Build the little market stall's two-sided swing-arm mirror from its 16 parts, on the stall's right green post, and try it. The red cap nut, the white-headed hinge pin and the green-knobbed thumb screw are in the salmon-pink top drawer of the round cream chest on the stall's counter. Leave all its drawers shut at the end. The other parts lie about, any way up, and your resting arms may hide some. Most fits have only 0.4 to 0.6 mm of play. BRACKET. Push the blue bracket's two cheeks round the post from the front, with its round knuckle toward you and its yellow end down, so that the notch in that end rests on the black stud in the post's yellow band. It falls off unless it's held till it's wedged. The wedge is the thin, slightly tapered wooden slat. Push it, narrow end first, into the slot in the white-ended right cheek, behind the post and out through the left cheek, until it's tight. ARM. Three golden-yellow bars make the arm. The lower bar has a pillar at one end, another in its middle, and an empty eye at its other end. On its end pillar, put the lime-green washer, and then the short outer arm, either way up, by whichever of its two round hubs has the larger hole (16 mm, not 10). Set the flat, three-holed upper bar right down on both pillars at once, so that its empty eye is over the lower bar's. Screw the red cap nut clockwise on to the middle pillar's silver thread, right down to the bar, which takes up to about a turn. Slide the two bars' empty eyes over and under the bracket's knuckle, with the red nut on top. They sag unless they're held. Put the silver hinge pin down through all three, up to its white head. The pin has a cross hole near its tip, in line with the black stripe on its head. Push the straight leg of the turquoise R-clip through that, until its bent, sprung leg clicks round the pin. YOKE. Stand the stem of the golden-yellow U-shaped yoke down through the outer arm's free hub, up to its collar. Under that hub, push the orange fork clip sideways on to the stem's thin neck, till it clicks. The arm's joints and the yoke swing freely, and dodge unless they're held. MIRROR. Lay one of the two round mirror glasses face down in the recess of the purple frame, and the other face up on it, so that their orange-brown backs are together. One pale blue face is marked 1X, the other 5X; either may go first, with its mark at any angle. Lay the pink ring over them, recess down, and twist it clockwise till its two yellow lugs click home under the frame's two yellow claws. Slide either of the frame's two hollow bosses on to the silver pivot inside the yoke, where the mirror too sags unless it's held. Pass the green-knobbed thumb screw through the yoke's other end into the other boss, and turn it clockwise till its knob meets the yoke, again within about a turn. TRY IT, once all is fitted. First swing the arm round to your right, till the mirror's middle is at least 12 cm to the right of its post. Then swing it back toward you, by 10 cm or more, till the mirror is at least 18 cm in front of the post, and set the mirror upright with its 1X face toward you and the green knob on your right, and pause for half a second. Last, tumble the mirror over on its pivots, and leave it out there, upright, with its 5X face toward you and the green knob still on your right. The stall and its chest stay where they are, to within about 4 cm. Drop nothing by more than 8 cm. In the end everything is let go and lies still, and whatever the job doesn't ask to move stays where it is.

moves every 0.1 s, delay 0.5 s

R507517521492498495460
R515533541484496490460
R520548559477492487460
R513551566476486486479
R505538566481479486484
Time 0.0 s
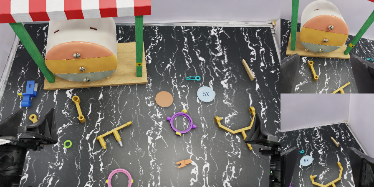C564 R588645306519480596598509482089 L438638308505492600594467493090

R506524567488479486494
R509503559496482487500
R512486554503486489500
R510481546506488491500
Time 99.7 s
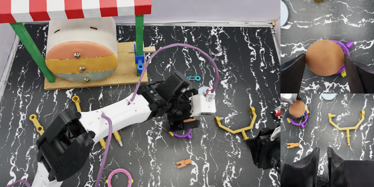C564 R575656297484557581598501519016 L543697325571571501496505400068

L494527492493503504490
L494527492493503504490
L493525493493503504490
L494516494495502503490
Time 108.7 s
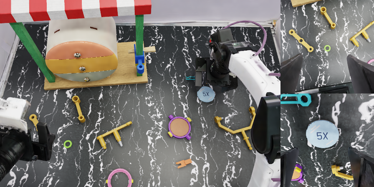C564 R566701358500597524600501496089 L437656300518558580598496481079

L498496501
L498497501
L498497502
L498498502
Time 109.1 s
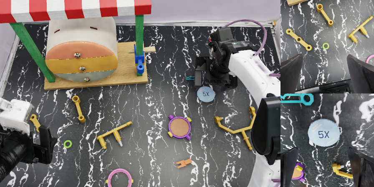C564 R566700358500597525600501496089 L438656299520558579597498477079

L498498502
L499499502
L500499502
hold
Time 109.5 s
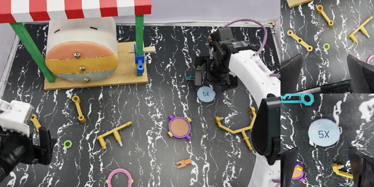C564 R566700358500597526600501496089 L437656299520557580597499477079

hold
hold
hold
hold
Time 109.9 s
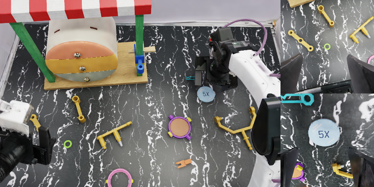C564 R566700358500597526600501496089 L437655299518557580598499478079

hold
hold
R499511501500499500500
R499519501
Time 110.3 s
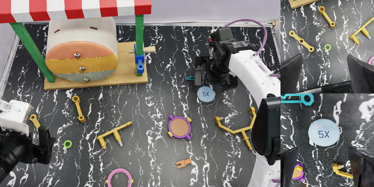C564 R566700358500597526600501496089 L437655300518557580598500478079

R499523500500498499500
R500525499
R500524500
R500523501
R500521500
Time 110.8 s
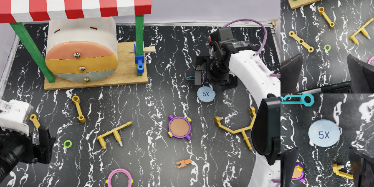C564 R566700358500596527600501496089 L437655300518556580598499478079

R500522498497499499500
R501524497497499498500
R501525496496499498500
R501527496495499498500
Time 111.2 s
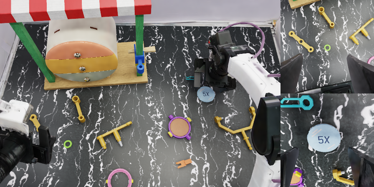C564 R565704359500596529600502497089 L437655300518556580598499478079

R501527497495499498500
R501526496495499498500
R501523495496499498500
R501520495496499499500
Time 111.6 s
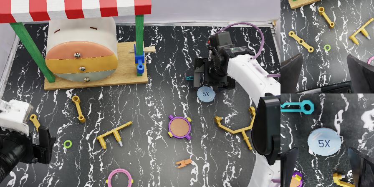C564 R565705360499595530600502497089 L437655300518556580598499478079

R501519494496499499500
R501518495496499499500
R501518494495499499500
R501516494495499499500
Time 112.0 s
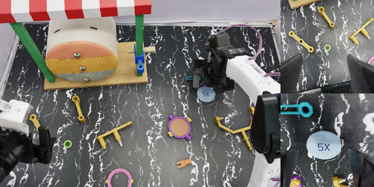C564 R565707360500595530600502497089 L437655300518556580598499478079

R501512495496499499500
R500506497
R500501498
R500501498
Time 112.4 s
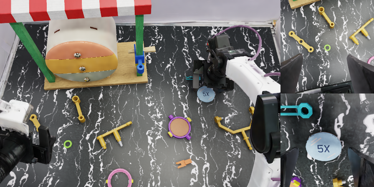C564 R566709360500595530600501497089 L437655300518556580598499478079

R500501498499500500460
R500501498499500500460
R500501498499500500460
R500501498499500500460
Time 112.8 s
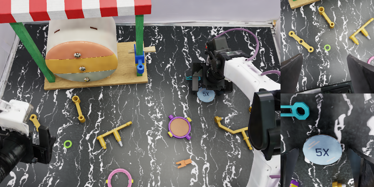C564 R566712359500596527600501497089 L437655300518557580598499478079

R500501498499500500460
R500501498499500500460
R500501498
hold
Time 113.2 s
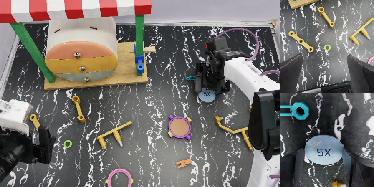C564 R566712359500596527600500497067 L437655300518557580598499478079

hold
hold
hold
R500501498
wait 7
R499486499
R498471499
R486463484502501500490
R472457474506503501490
R457459461511505502490
R449460453514507502490
R447466454516510503490
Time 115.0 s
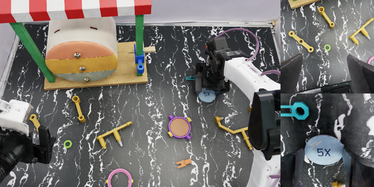C564 R566712357501597524600500497067 L437655300518557580598499478079

R448473460517512503490
R455481470517513504490
R460486477517514504490
R474491495515513505490
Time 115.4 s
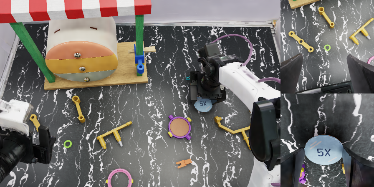C564 R558708345502598520600499499067 L437655300518557580598499478079

R484494509514511505490
R491494520513510506490
R495494522513508505490
R494494521512506505490
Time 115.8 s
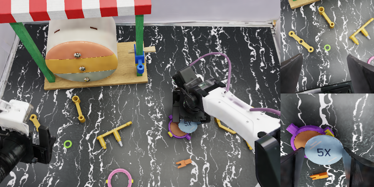C564 R542705325504597524600497498067 L437655300518557580598499478079

R495496521511505504490
R494496521511505504490
R494495521511505504490
R495495521511505504490
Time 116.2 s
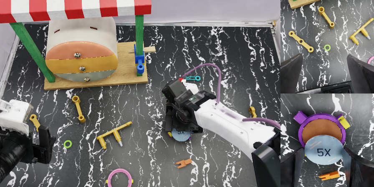C564 R538707320505596527600497493067 L437655300518557580598499478079

R495495521511505504490
R494495521511505504490
R494495521511505504490
R494495521510505504490
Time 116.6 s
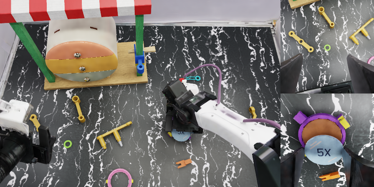C564 R538707320505596527600497492067 L437655300518557580598499478079

R495496521510505504490
R497494510505503502490
R500493500500500500490
R500489500
R500485501
R500482507503502501490
R500478512505503502490
R496480520509504504490
R491482526512505506490
R491483527513505506490
R491486528514505506490
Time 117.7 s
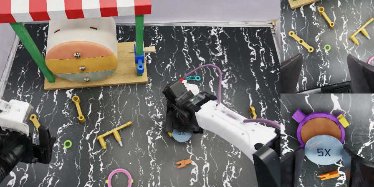C564 R539707318506597525600495492067 L437655300518557580598499478079

R491488529514505506490
R492490528514506506490
R494493525512506505490
R496495521511506504490
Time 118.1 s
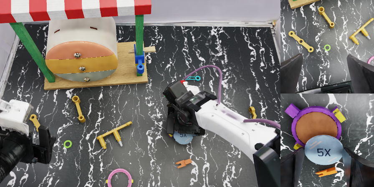C564 R539707318507597524600495492067 L437655300518557580598499478079

R497494520509505503490
R497494520509505503490
R497494520509505503490
R497494520509505503490
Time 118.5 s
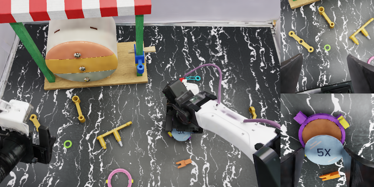C564 R538707321505596528600498492067 L437655300518557580598499478079

R497494520510505503490
R497494519509505503490
R498494514507503502490
R498494508504502502490
R499496503
R499496499
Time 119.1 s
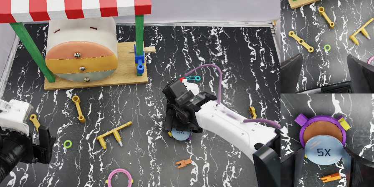C564 R538707322504595530600499490067 L437655300518557580598499478079

R499497498
R499497498
R499497498
R500497498
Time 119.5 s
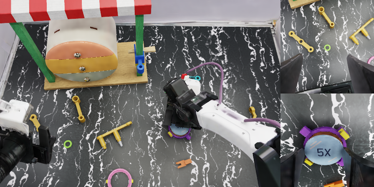C564 R537707326504593536599501486067 L437655300518557580598499478079

R500497498
R500497498
R500497498
R500499498
R500500498
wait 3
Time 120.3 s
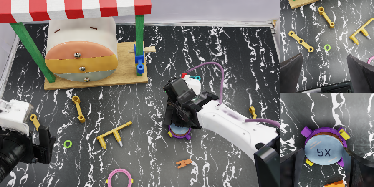C564 R537706326504593537599501486067 L437655300518557580598499478079

hold
hold
hold
R501501501501499499490
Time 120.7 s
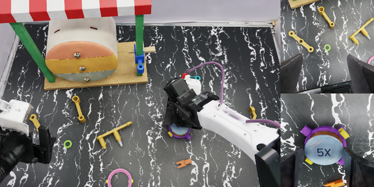C564 R537706326504593536599501486067 L437655300518557580598499478079

R502503502
R502504502
R501506502
R501508501
R500509501
R500510500
R499509499
R499509498
R499508497
R499507499
R499506500
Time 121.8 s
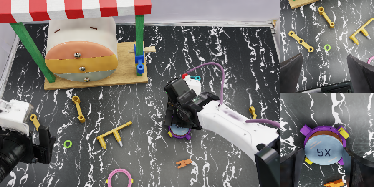C564 R538707325504593536599501487067 L437655300518557580598499478079

R498505501
R498505501
R499505501
R499504501
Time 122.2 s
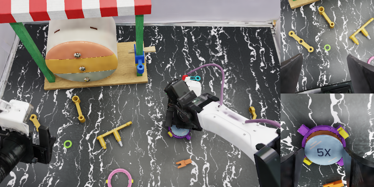C564 R538708325504593535599501487067 L437655300518557580598499478079

R499503501
R499502501
R499502501
R499502501
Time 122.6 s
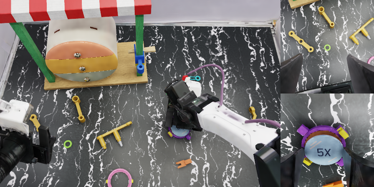C564 R538708325504593536599501487067 L437655300518557580598499478079

R499502501
R499502501
R499502501
R500502500
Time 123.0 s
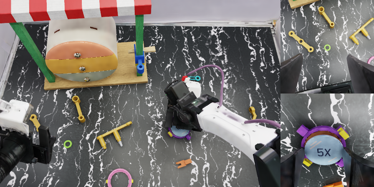C564 R538708325504593536599501487067 L437655300518557580598499478079

R502502498
R502501497
R502501497
R502501497
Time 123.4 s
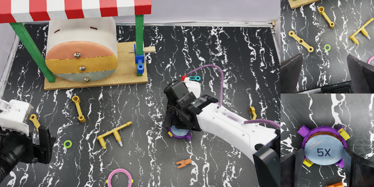C564 R537709326504593538599501487067 L437655300518557580598499478079

R502501498
R502501498
R502501498
R502501498
R502501498
R502501498
R502501498
R501501499500500499514
R500501500500499500512
R500500500500499500511
R499499501
R499493501
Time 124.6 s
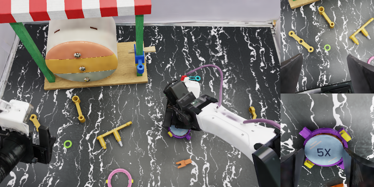C564 R537709326504592538599501487067 L437655300518557580598499478079

R499488501
R499479501
R499471502
R497463505502499502500
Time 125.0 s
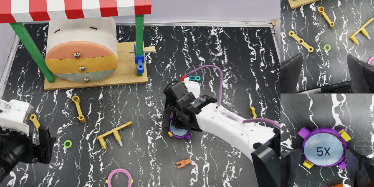C564 R537709325504593537599501487078 L437655300518557580598499478079

R495457507504499503500
R494462508505499504500
R495470507505499504500
R496478506505499504500
R495482507505499504500
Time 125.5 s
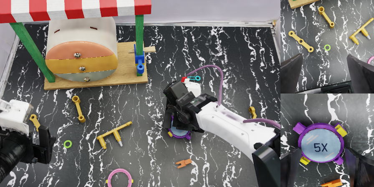C564 R539707323507594533599497487078 L437655300518557580598499478079

R494482509505499504500
R494482509506499504500
R494483509505499504500
R495486507505499504500
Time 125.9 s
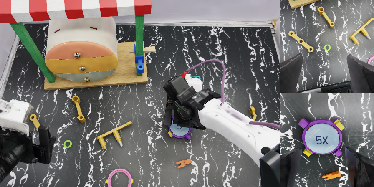C564 R539702323507594533599497487078 L437655300518557580598499478079

R496493505503499502500
R498499502
R498502501
R499502502
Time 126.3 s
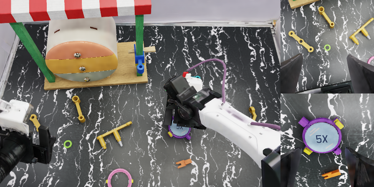C564 R538700324506593535599499487078 L437655300518557580598499478079

R499503501
R499502502
R498502501
R499502501
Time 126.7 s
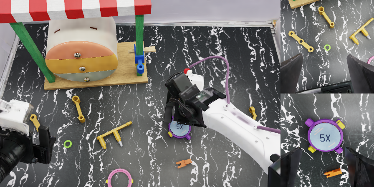C564 R538697325504593538599501487078 L437655300518557580598499478079

R499503500
R500503500
R500503500
R500503500
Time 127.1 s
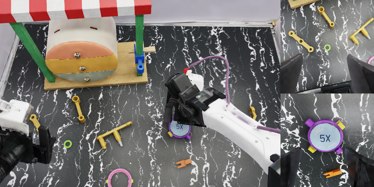C564 R538697325504592538599501488078 L437655300518557580598499478079

R500502499
hold
hold
hold
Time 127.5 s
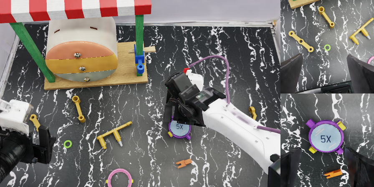C564 R537697326503592539599501488078 L437655300518557580598499478079

L518515493490505499512
L537531486479510497512
L551544480470514497509
L550552478466510498500
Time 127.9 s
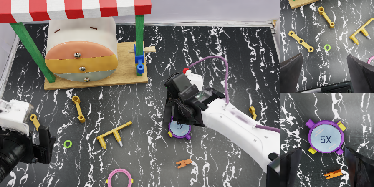C564 R537698326504592538599501488078 L437655300518557580598499478079

L545552477467505503500
L546549477470504506500
L549546476472505508500
L549545478473504510500
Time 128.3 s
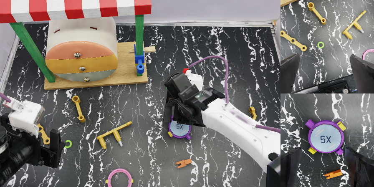C564 R537698326504592538599501488078 L448661296532567567592494462089

L550544481477503513500
L553542483481504516500
L557538483484505516500
L562531487487506515500
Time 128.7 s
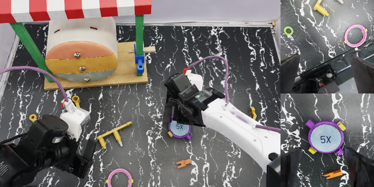C564 R537698326504592538599501488078 L464678288531589534587487453089

L546517495493502508500
L527504498497499502500
L510492501500497498500
L506487502500497497500
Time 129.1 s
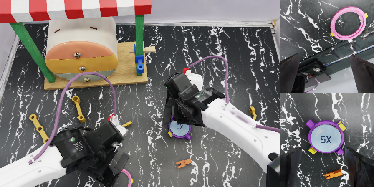C564 R537698326504592538599501488078 L477696279508600505585496447089

L506487502500498497500
L505487502500498497500
L503489502500498497500
L499492500
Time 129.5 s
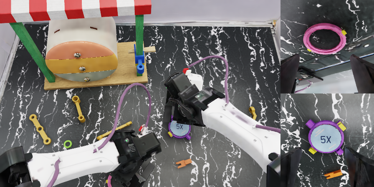C564 R537698326504592538599501488078 L487704277498600499583501444089

L498495499
L498498500
hold
hold
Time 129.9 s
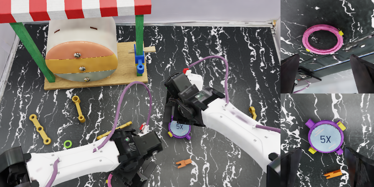C564 R537698325504593538599501488078 L489702278501600500583499444089

hold
hold
hold
L499506501501499500500
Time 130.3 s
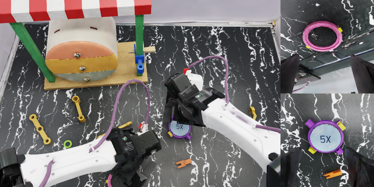C564 R537698325504593538599501488078 L489701277501600499584498445089

L498511502501498501500
L497514502
L495514501
L494517500500498502500
L493518499499498502500
L493519499499498502500
L493520499499498503500
L493521498500498503500
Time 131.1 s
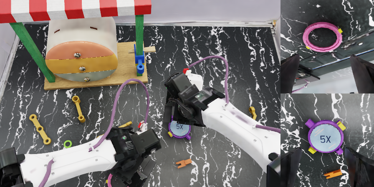C564 R537698325504593538599501488078 L489701278502600499584498447089

L493519498500499503500
L493517497499499503500
L494514498499499503500
L494513498499499503500
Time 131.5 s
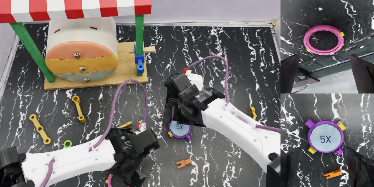C564 R537698325504593538599501488078 L488703279503600500585498448089

L494513497499500503500
L493513497499500503500
L494512497499500503500
L496507499
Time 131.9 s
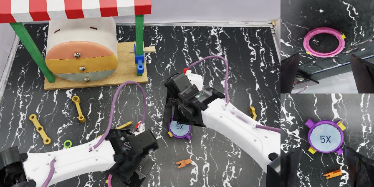C564 R537698325504593538599501488078 L488704279503600500586497449089

L499503501
hold
hold
hold
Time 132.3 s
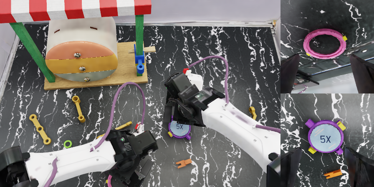C564 R537698325504593538599501488078 L487707278501600499586498449089

hold
L499502500
L499505500
L500507500
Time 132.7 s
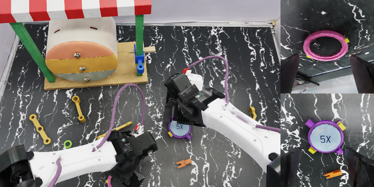C564 R537698325504593538599501488078 L487708278501600499586498449089

L500508500
L501508501
L501508501
L501509501
L501509501
L501506500
